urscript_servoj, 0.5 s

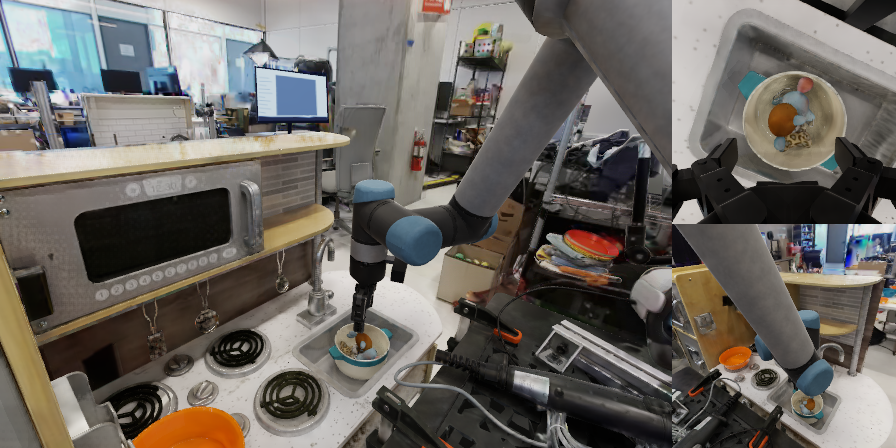R joints -203 -45 110 -158 -91 132, 577 -105 122, 2 -4 -100, -42 90 -4, 85. Camera 234 393 572, 61 -70 -37, -74 -67 5
servoj([-3.5399, -0.7768, 1.9241, -2.7503, -1.5957, 2.3050])
rq_move(1)

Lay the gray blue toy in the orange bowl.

servoj([-3.5498, -0.7746, 1.9190, -2.7297, -1.5861, 2.2754])
rq_move(0)
